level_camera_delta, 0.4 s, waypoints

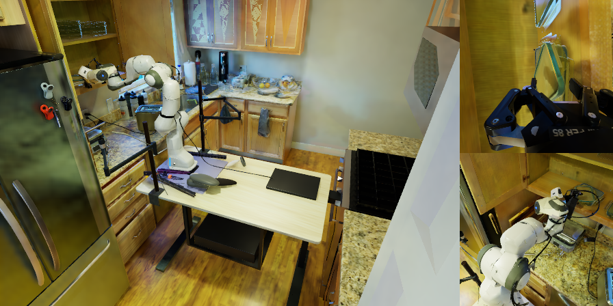R -1061 531 1974, -74 23 63, 17 97 -15, 59. Camera 1090, 0 50 86, 100 0 0

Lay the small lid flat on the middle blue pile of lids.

R521487490502497501501
